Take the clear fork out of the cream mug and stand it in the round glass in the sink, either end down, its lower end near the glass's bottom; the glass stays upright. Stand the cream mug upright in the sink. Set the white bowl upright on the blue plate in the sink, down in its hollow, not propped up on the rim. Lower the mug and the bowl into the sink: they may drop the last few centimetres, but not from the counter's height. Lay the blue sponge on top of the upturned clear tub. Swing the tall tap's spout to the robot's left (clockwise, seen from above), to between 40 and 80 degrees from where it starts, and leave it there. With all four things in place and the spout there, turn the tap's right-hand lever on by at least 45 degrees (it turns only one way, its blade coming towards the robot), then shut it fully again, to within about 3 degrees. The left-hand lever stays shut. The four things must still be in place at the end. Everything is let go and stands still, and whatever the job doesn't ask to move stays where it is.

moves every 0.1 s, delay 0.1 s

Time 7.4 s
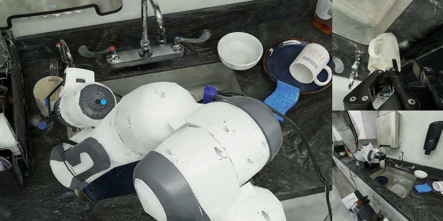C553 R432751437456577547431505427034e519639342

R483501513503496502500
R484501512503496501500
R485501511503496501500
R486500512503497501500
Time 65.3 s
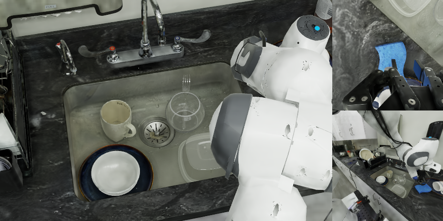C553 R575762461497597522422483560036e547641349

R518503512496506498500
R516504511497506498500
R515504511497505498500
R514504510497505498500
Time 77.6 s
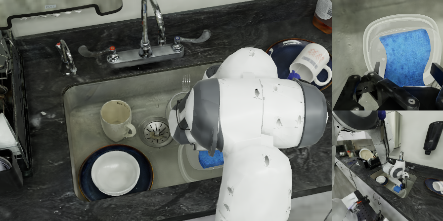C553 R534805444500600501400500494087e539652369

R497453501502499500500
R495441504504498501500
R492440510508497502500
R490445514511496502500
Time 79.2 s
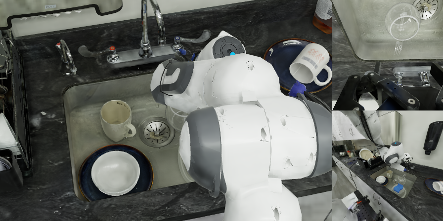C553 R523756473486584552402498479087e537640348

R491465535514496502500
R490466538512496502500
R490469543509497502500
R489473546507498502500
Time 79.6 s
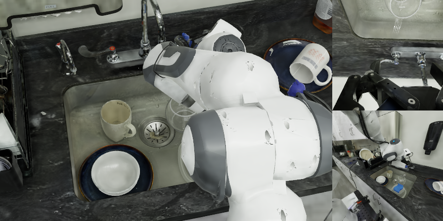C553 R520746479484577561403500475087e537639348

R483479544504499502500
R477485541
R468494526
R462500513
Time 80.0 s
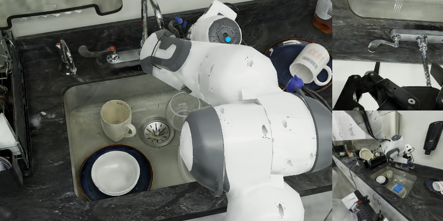C553 R515737490483573566404501473087e536640350

R458505504
R456506499
R455506500
R456506501
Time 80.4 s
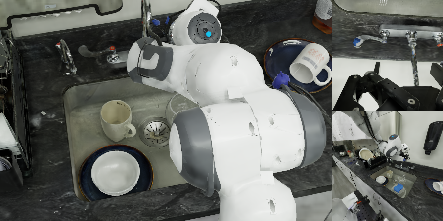C553 R503737489482574565404500472087e532641351

R457506505
R457506509
R457506515
R457507521
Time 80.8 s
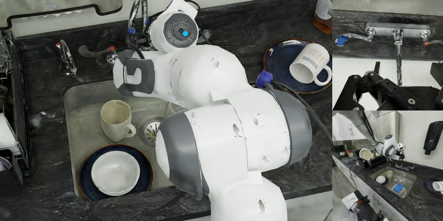C553 R491736488481574565404500473087e527642351

R460509525
R463510528
R474511523
R484511518
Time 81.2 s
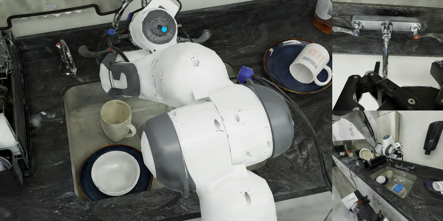C553 R480736492480573565404499473087e522643353

R505513511
R523516506
R537518505498499497500
R545519504497496495500
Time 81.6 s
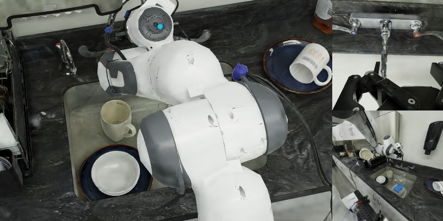C553 R483737494482573565404499473087e523645356

R546519508497490492500
R543517511496485489500
R538517516495481486500
R534515522495479485500
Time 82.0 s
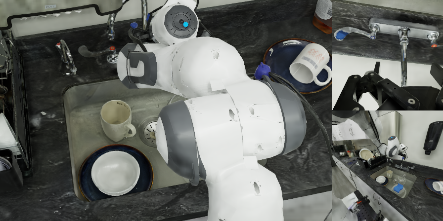C553 R498741496483577562408509463087e529645358

R531515527495478485500
R530516531495477484500
R531517533495477484500
R532518534495477484500
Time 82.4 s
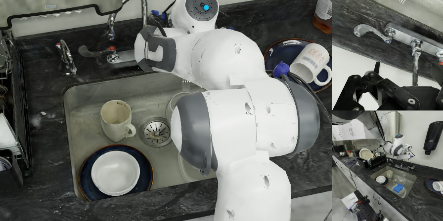C553 R507742500483581556418520446087e534647361

R533518534495477484500
R533517534495477484500
R524515528496483488500
R521514526496485490500
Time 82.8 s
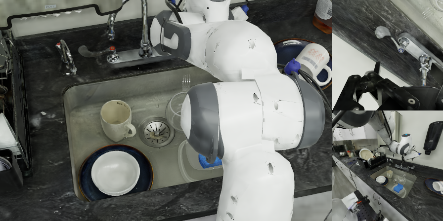C553 R518745508486586548439531427087e538651368

R519513524496487491500
R519512522497487491500
R518511520497490492500
R516511518498491493500
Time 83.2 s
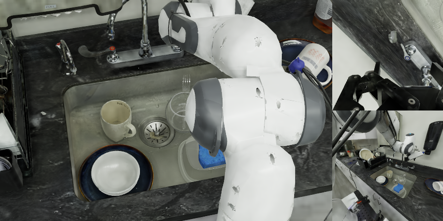C553 R523747512489589545451534420087e539654372

R514511516498493494500
R513511515498494495500
R514511514497494496500
R514511514497494496500
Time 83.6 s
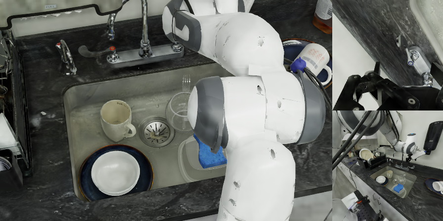C553 R525747514490590543459536416087e540657374

R515510514498495495500
R513510513498496496500
R510509511498498497500
R508509509
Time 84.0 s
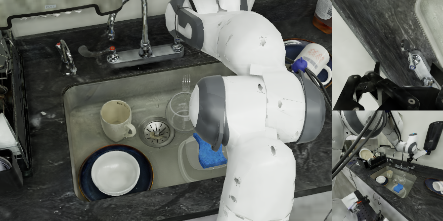C553 R527748516491590542464537414087e541658375

R507508508
R507508507
R506508507
R505508506
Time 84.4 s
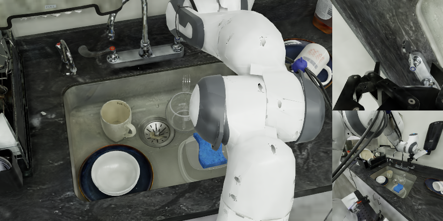C553 R528749516492591541465536414087e541659376

R503506505
R501503503
hold
R498498500
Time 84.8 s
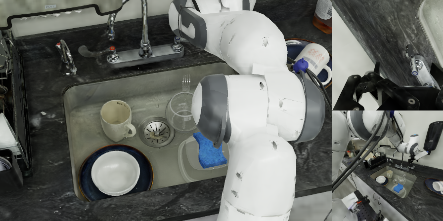C553 R530751518493591541465536413087e542661378

R498498498
R499498498
R500499498
R500499498
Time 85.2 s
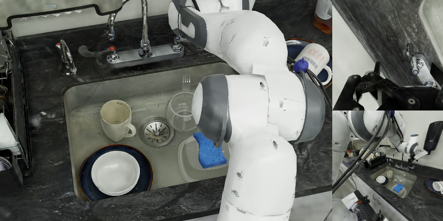C553 R529750518492591541465536414087e542661378

R501499498
R500499498
R500499498
R500499498
R501508498500499500460
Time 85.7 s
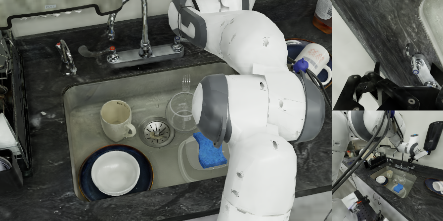C553 R529750518492591541464536414087e542661378

R502517499500499500460
R503525500500499500462
R504531502501499500472
R504534505502499500482
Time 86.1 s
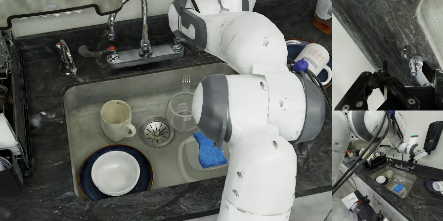C553 R529754517492592539464534413054e542662379

R505534506503499500492
R504525506
R503515506
R500507495502504501500
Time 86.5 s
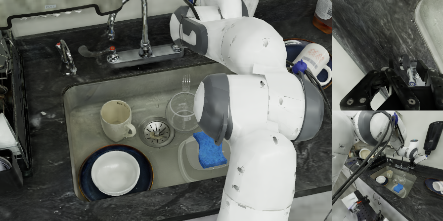C553 R530762517492592539464534413045e543665381

R498502486502509504500
R494501477501514506500
R490500469501516507500
R485498465500518507500
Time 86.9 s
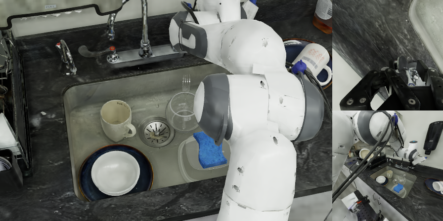C553 R528764515491591540454532417045e542663380

R481497464500518508500
R484497470500514506500
R484498474501513506500
R486498478501512505500
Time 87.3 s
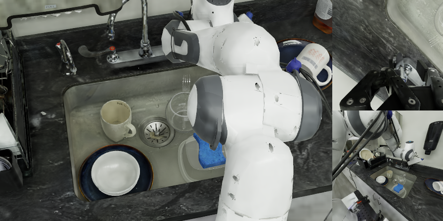C553 R523763507492591540440527425045e539659376

R487499481501511505500
R489499484501509504500
R490499486501508504500
R492499488501507503500
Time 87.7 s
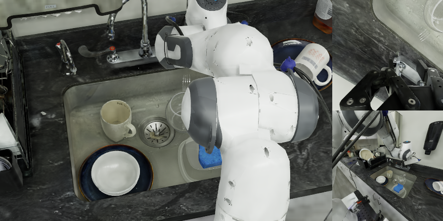C553 R520763504492591540433525430045e537656374

R492499490501507503500
R492499490501507503500
R491499490501507503500
R492499491501506503500
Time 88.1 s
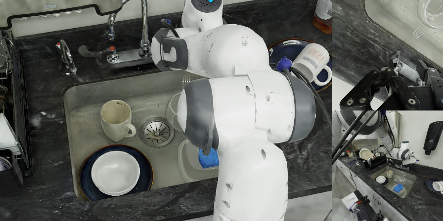C553 R517763502492591540428523435045e536655373

R494499492502504503500
R497499494502503502500
R499499495
R500499495
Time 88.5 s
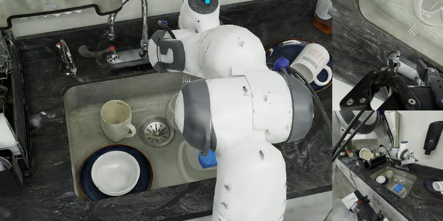C553 R516763501492591540426521437045e535655372

R500499495
R500499495
R500499496
R500499497
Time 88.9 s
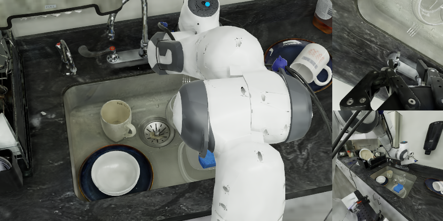C553 R516763500492591541425522438045e534654371

hold
hold
hold
R500500502
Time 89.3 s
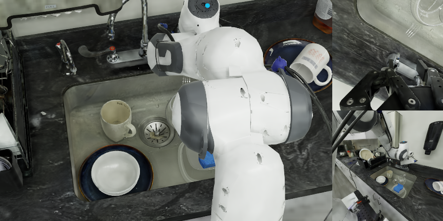C553 R516763500492591541425522438045e534654371

R500500502
R500500502
R500500502
R500500502
R500500502
R510500507500494497482
R519500511501489495482
R527501518501484493486
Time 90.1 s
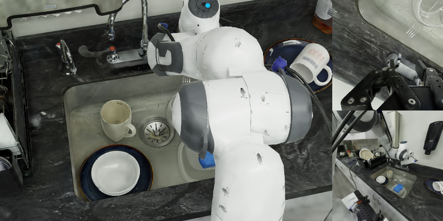C553 R517762500492590542428524435032e535654371

R530502522501482493500
R527504529500481492500
R523505533500481492500
R519506538500481492500
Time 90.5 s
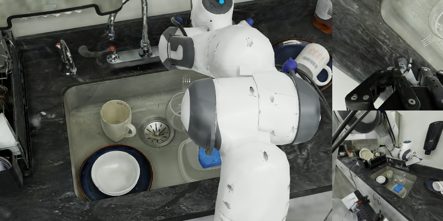C553 R525761504493590542441530425028e538655373

R516506541500481492500
R511506539500485494500
R508506537500488495500
R506506533500492497500
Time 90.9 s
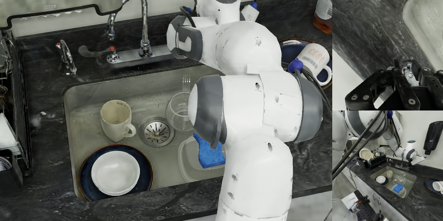C553 R529762513492590542459535416028e541661378

R504505531500494497500
R504505524499496498500
R503504518
R503504513
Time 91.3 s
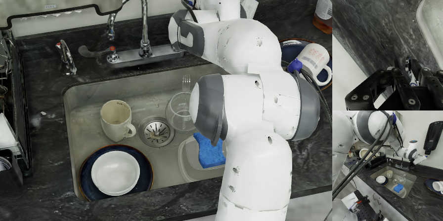C553 R530762518492590542464537414028e541665381

R502504510
R502496505
R502487502
R503478497
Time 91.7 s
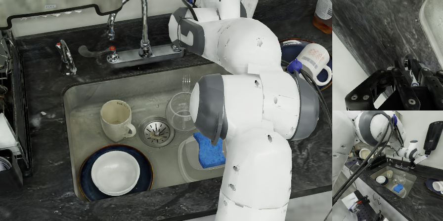C553 R530761519492591541465536414028e541665382

R505470492
R508464482499501501500
R509461473499502501500
R509468461498504502500
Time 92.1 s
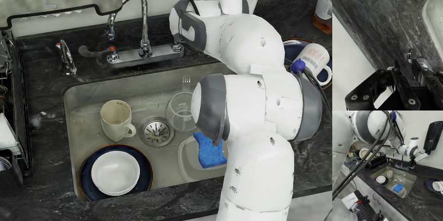C553 R531753519492590543465538414028e542662378

R508476450497506503500
R506484443497508504500
R505489441497510505500
R504492452498509504500
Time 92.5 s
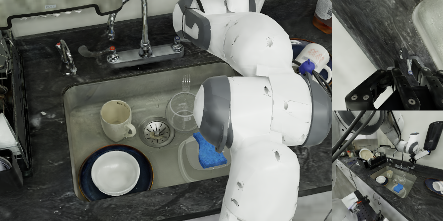C553 R533746509492591542460535415028e542654371

R504493456499509504500
R503494461499509504500
R503495464500508504500
R503495468500508503500
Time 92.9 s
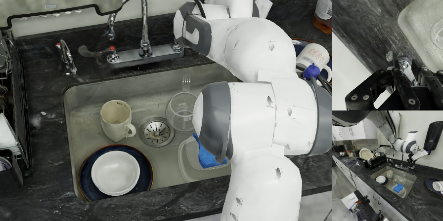C553 R534745501491591541455533417028e542649364

R503495472500507503500
R503495475500507502500
R503496478500506502500
R503496480501506502500
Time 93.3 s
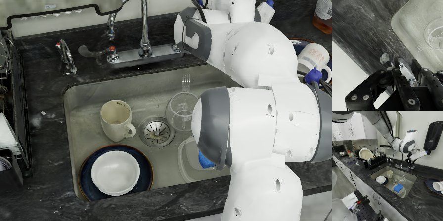C553 R535744495492591540451532419028e541645359

R503496481501506503500
R503496482501506503500
R502497483500505502500
R502497487500504502500
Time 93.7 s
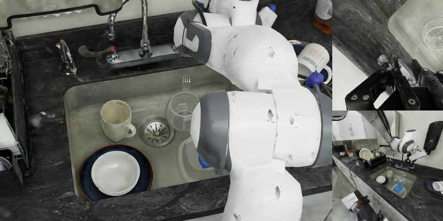C553 R535743491492591541449531420028e541644356

R501497489500504501500
R501498491501504501500
R501498492501504501500
R501498493501504501500
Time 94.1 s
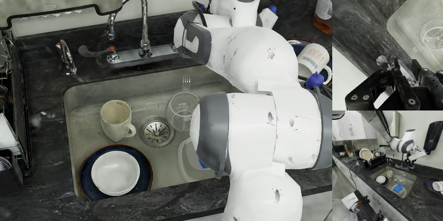C553 R535743491492591541449531420028e541643355

R501498493500503501500
R501498494
R501498496
R501499498
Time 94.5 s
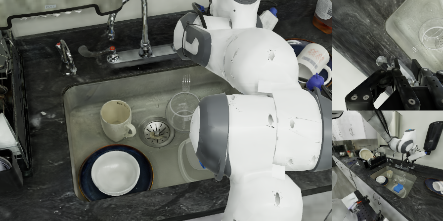C553 R535743489492591541447531421028e541642354

hold
hold
hold
hold
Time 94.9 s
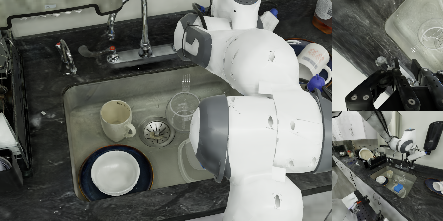C553 R535743488492591541446531421028e541642353

hold
hold
hold
hold
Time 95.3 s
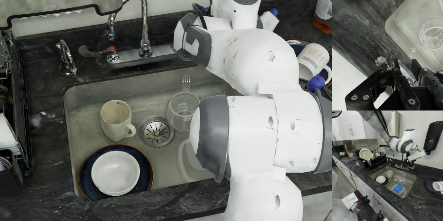C553 R535743488492591541446531421028e541642353

hold
hold
hold
hold
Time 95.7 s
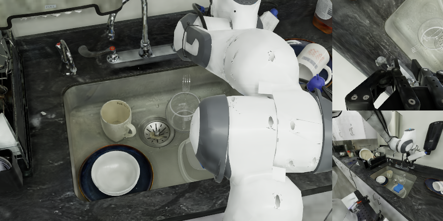C553 R535743488492591541446531421028e541642353

hold
hold
hold
hold
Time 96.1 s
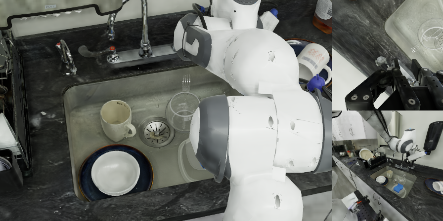C553 R535743489492591541446531421028e541642353

done
